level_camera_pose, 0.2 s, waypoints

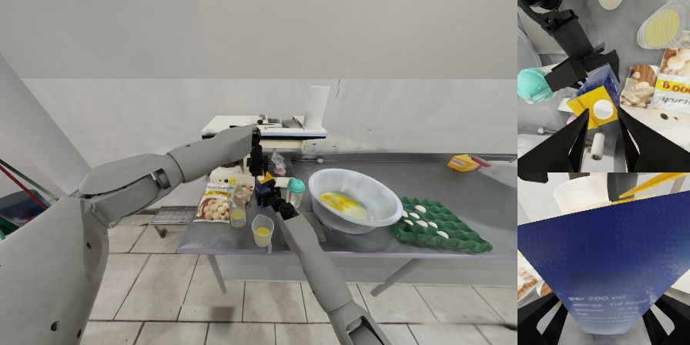R 27 546 597, -45 20 87, 89 0 46, 89. L 8 428 586, 15 99 6, -99 15 0, 43. Base. Camera 644, 0 57 82, 100 0 0
R507637399455520587589500546089 L502607396515599506401515500043 B500500500

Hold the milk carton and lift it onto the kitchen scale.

R507636399456520587589500545089 L502606397515599506401515500042
